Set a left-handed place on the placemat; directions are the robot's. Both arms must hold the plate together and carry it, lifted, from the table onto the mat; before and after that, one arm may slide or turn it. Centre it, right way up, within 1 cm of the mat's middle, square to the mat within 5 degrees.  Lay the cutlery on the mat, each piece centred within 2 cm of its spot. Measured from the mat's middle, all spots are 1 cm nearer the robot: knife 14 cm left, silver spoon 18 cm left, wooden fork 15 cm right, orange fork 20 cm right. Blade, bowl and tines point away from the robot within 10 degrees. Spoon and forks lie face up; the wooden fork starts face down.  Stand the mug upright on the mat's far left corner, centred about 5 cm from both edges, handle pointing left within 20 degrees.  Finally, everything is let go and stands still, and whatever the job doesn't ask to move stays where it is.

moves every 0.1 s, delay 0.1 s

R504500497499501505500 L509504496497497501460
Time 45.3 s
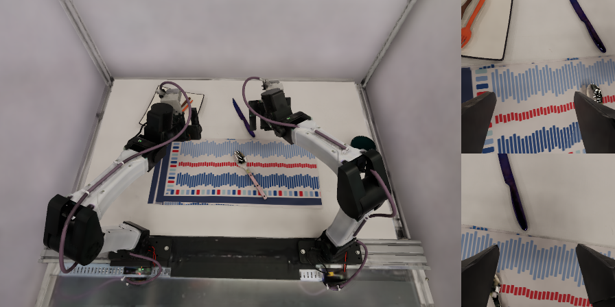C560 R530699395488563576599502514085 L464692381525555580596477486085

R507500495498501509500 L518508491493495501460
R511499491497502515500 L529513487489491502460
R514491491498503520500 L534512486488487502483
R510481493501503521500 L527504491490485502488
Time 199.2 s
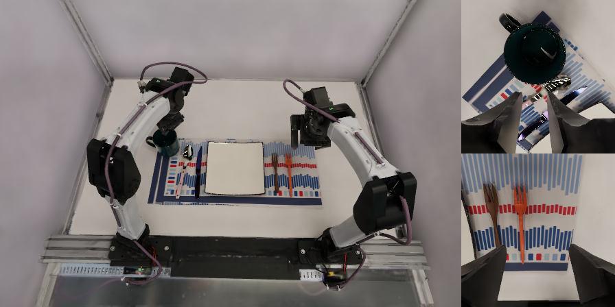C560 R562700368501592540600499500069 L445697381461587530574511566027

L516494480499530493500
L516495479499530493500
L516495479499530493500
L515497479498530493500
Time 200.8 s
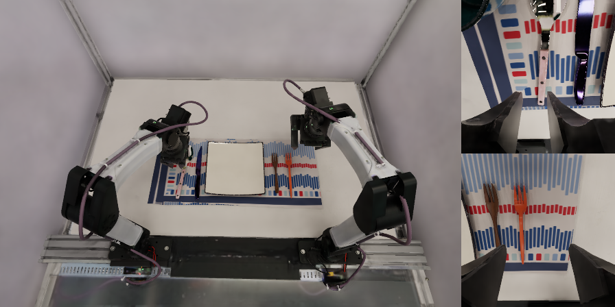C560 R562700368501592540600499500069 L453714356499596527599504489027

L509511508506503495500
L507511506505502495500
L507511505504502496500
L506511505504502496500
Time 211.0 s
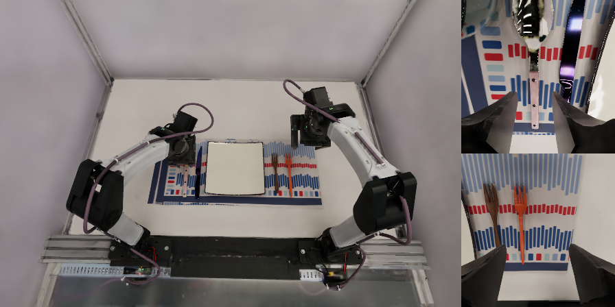C560 R562700368501592540600499500069 L457719361500594535600500501050

L445470481500502501507
L452482480499505501500
L466492480497506501500
L466493481497506501500
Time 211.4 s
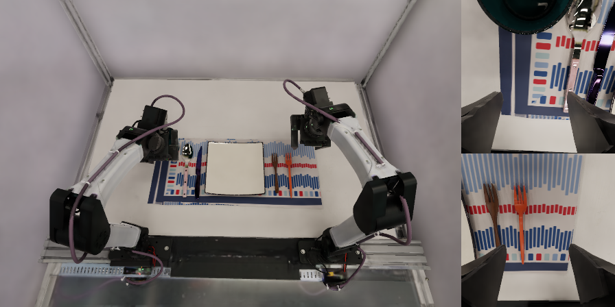C560 R562700368501592540600499500069 L441709359498592540600500505070

L468491483498506500500
L467491483499505500500
L470490484499505499500
L481493486499506499500
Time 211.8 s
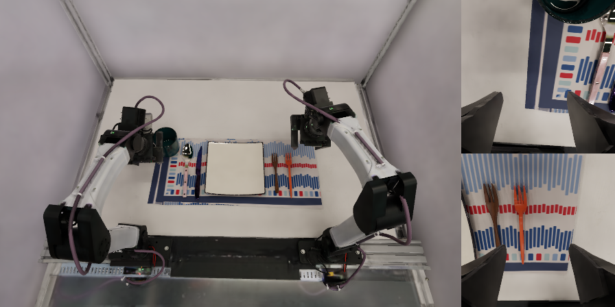C560 R562700368501592540600499500069 L429707356496591541600501506070

L486495487498506499500
L489495489499506499500
L489495489499505499500
L490494490500504498500
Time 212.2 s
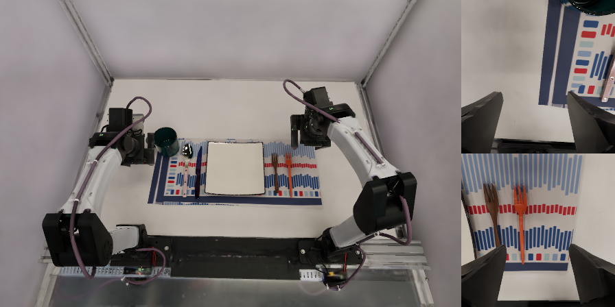C560 R562700368501592540600499500069 L424705354497591541600502504070

L493495491499504498500
L494495491499504498500
L494495491499504498500
L494494492500503498500
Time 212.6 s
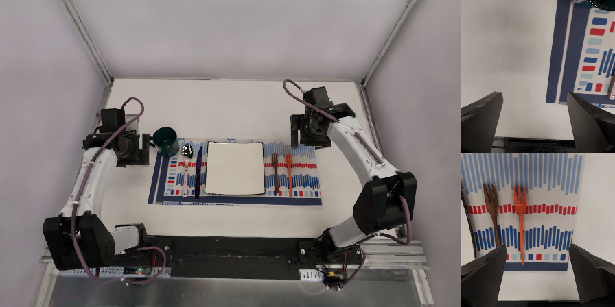C560 R562700368501592540600499500069 L420705353497591541600502503070

L497494493500503498500
L500494494501503498500
L502494495500503498500
L502495495500503498500
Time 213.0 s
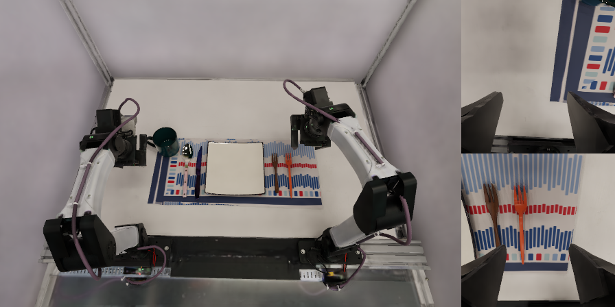C560 R562700368501592540600499500069 L419705353497591541600502503070

L502495495500502498500
L502495495
L502495496
L501495498
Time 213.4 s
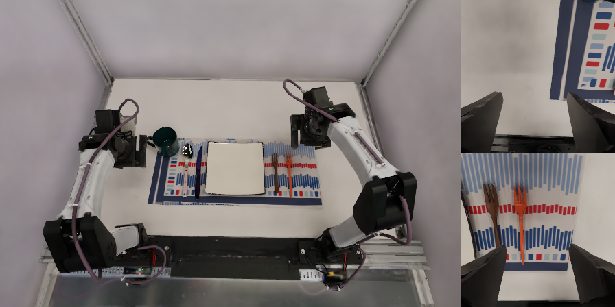C560 R562700368501592540600499500069 L419704352499592540600501501070

L501497500
L500497501
L500497502
L499497503
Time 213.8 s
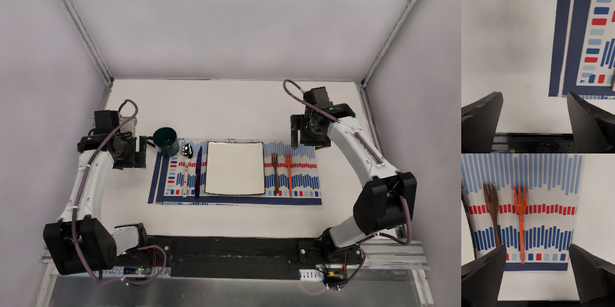C560 R562700368501592540600499500069 L419704351500592540600500500070

L499497503
L499498503
hold
hold
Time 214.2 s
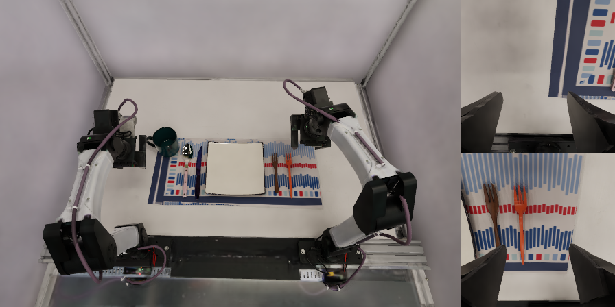C560 R562700368501592540600499500069 L419703351500591540600500500070

hold
hold
hold
hold
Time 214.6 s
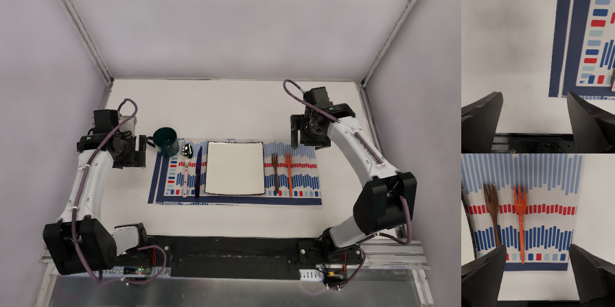C560 R562700368501592540600499500069 L419703351500591540600500501070

hold
hold
hold
hold
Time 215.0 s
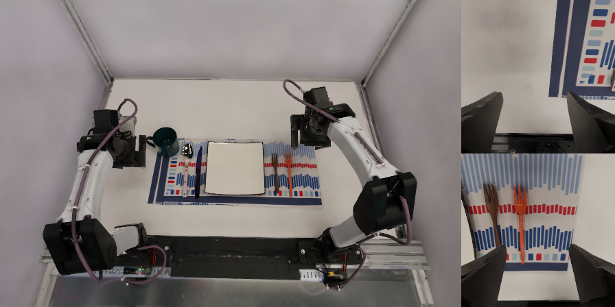C560 R562700368501592540600499500069 L419703351500591540600500501070

hold
hold
hold
hold
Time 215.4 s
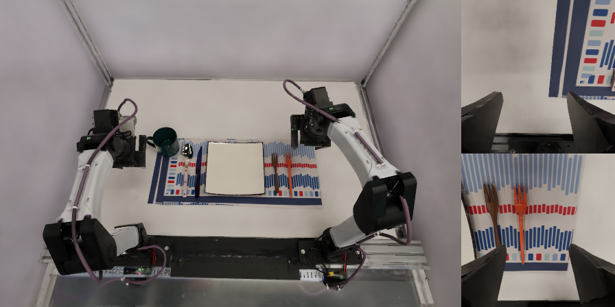C560 R562700368501592540600499500069 L419703351500591540600500501070

done
